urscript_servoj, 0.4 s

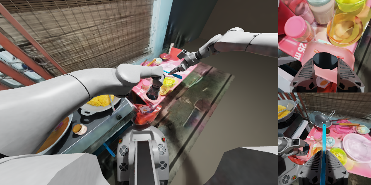R joints 40 -67 -103 -86 55 -34 43, 625 -275 142, 31 43 -85, 81 -58 0, 15. L joints -22 -23 125 -24 -141 47 36, 516 -114 -76, 21 2 -98, -42 -90 -11, 103. Base. Head 0 54. Camera 55 23 619, 60 -1 -80, -3 -100 -1
servoj([0.7063, -1.1750, -1.7899, -1.5082, 0.9530, -0.5986, 0.7528]) # right
rq_move(224) # right
servoj([-0.3801, -0.4084, 2.1745, -0.4239, -2.4678, 0.8275, 0.6364]) # left
rq_move(36) # left
set_base([0.000, 0.000, 0.0000])
set_head([0.0000, 0.9390])

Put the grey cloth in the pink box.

rq_move(235) # right
servoj([-0.3459, -0.4321, 2.1282, -0.3569, -2.3990, 0.8555, 0.6179]) # left
rq_move(9) # left
set_base([0.000, 0.000, -0.0004])
